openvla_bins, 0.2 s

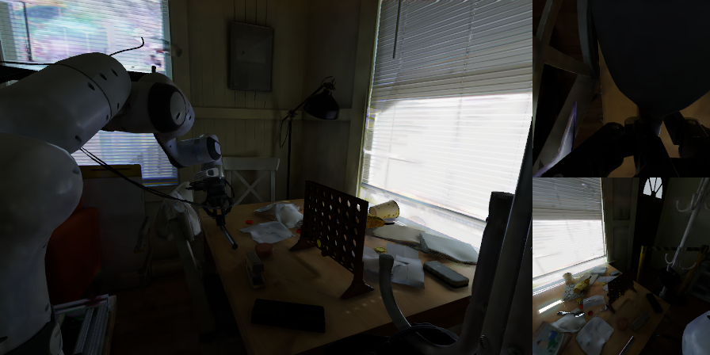R -176 172 1004, 18 97 -14, 93 -12 35, 21. Camera 430, 2 -98 -21

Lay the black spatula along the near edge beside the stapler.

129 134 129 128 128 129 0
